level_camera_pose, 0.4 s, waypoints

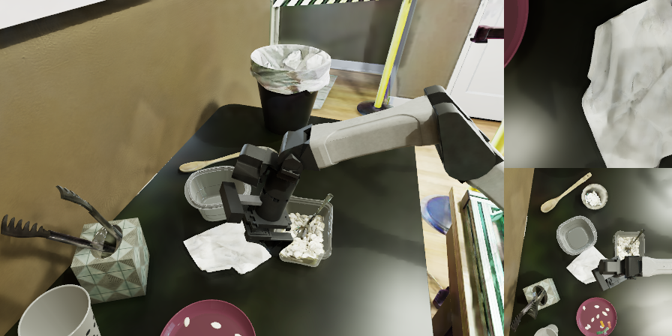R 43 563 457, -31 95 -9, -25 1 97, 55. Camera 641, 0 61 79, 100 0 0
R511641364469595491475501597055

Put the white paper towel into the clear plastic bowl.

R502652363465593487468501595056
